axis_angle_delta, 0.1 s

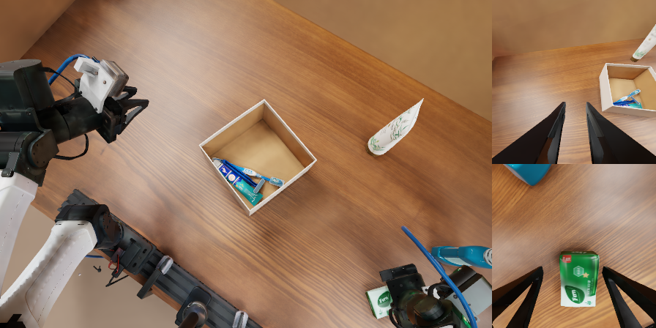R 254 -344 33, 15 -12 -98, -65 -76 -1, 83. L 256 306 217, 83 -16 -54, -19 -98 1, 32. Camera 146 -22 758, 22 15 -96, 56 -83 0

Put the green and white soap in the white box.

right position: -1.2 0.3 -0.9; rotation: 0.28 0.94 -0.22 2.1; gripper: 8.3
